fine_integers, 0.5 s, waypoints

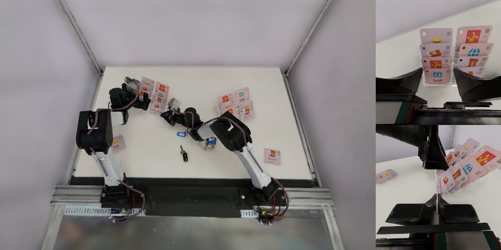R 406 162 39, 45 89 -5, 89 -45 2, 0. L 497 276 74, 86 -40 -32, -44 -90 -4, 90. Camera -179 11 941, 50 2 -87, 2 -100 -1
40583,16154,3905,-15884,-9945,-15216,0,49725,27563,7369,23179,-5683,16715,9015

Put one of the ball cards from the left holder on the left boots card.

40088,16212,2310,-16354,-10088,-14686,0,49506,27862,7039,23287,-5318,16651,9056
